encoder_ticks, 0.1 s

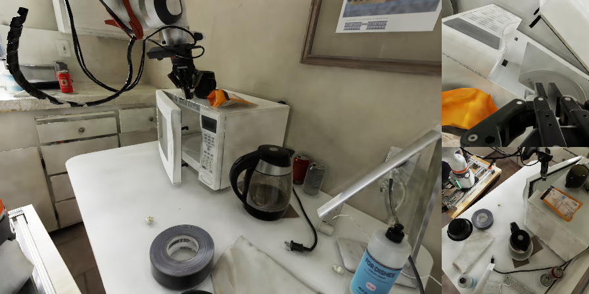R joints -4 2 20 -117 -11 130 0, 592 137 344, 22 -7 -97, -35 93 -14, 11. Camera 69 -478 483, 70 60 -39, 67 -74 7
2000,2070,2273,715,1920,3527,2050,11

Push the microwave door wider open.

2012,2100,2280,721,1913,3507,2104,10
